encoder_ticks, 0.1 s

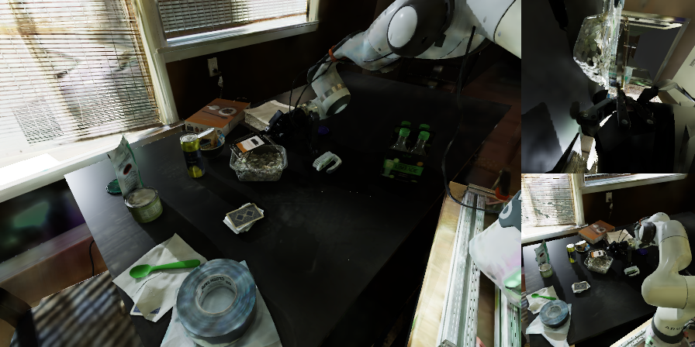R joints -38 73 6 -67 72 92 -57, 686 -143 103, 39 91 -14, -10 19 98, 3. Camera 205 496 530, 49 -63 -60, -80 -60 -3
1620,2879,2116,1290,2866,3100,1395,3

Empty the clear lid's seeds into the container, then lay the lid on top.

1621,2873,2118,1281,2866,3101,1394,0
